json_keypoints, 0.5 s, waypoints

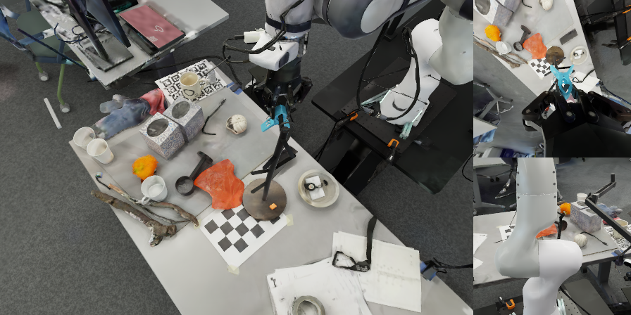R 639 -156 507, 14 21 -97, -81 58 1, 33. Camera 1023 101 1128, -31 -34 -89, -73 68 0
{"arm": {"points": [622.1, -180.3, 623.4, 660.1, -170.9, 506.9, 617.1, -140.1, 507.4]}}

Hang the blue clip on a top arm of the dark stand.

{"arm": {"points": [624.5, -180.3, 622.7, 649.1, -162.6, 506.2, 632.9, -150.8, 506.3]}}
